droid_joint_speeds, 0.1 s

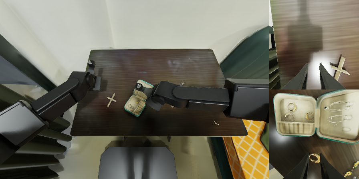R joints -46 29 92 -97 -43 -17 64, 466 -64 90, 22 11 -97, 86 -48 14, 20. L joints 25 -34 -50 89 46 34 -59, 558 230 88, 37 -3 -93, -8 -100 0, 21. Torso joints 21. Base. Camera 221 24 637, 50 0 -87, 0 -100 0

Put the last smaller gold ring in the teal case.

[0.08, -0.28, -0.06, 0.00, 0.20, -0.33, -0.05, 0.84, 0.00, 0.00, 0.00, 0.00, 0.00, 0.00, 0.00, 0.78, 0.000, 0.000, 0.000, 0.00]
